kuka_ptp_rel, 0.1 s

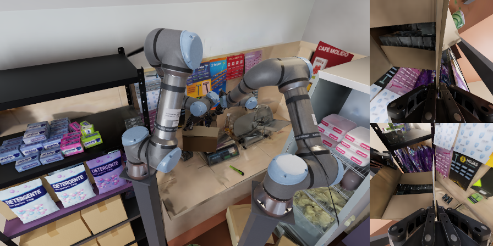R joints -64 -141 -87 -34 132 -70, 627 53 -32, -19 66 -73, 98 19 -9, 4. L joints -105 -112 -129 -39 120 59, 397 198 -27, 0 52 -85, -98 -18 -11, 5. Camera -538 -82 748, 77 23 -60, 29 -96 0

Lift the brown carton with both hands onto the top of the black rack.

R: PTP_REL {A1 0.11, A2 0.68, A3 -0.22, A4 -0.18, A5 -0.30, A6 0.42}
R: GRIP(0.1)
L: PTP_REL {A1 0.16, A2 0.83, A3 0.16, A4 -0.85, A5 0.00, A6 0.41}
L: GRIP(0.0)
